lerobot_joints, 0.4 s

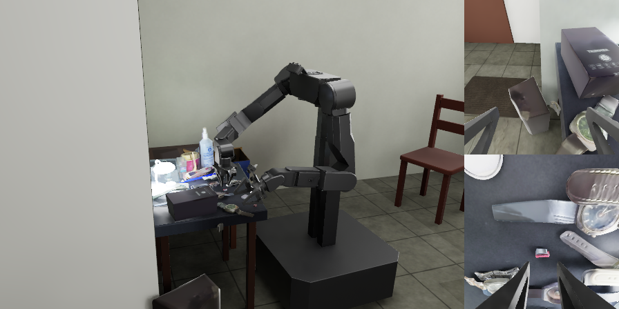R joints -47 18 68 -75 -45 43 83, 409 -49 36, 0 0 -100, 100 8 0, 30. L joints -5 -5 1 104 4 0 -33, 438 230 97, 92 1 -39, 0 -100 -2, 99. Camera 986 1638 832, -32 -88 -34, -94 34 0
{"right_j1.pos": -46.9, "right_j2.pos": 17.7, "right_j3.pos": 68.4, "right_j4.pos": -75.5, "right_j5.pos": -44.9, "right_j6.pos": 42.9, "right_j7.pos": 83.5, "right_grip.pos": 30, "left_j1.pos": -5.0, "left_j2.pos": -5.2, "left_j3.pos": 0.9, "left_j4.pos": 104.3, "left_j5.pos": 4.2, "left_j6.pos": -0.1, "left_j7.pos": -32.6, "left_grip.pos": 99}

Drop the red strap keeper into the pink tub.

{"right_j1.pos": -49.2, "right_j2.pos": 18.7, "right_j3.pos": 74.0, "right_j4.pos": -74.3, "right_j5.pos": -44.8, "right_j6.pos": 41.7, "right_j7.pos": 78.3, "right_grip.pos": 32, "left_j1.pos": -5.0, "left_j2.pos": -5.2, "left_j3.pos": 0.9, "left_j4.pos": 104.3, "left_j5.pos": 4.2, "left_j6.pos": -0.1, "left_j7.pos": -32.6, "left_grip.pos": 98}
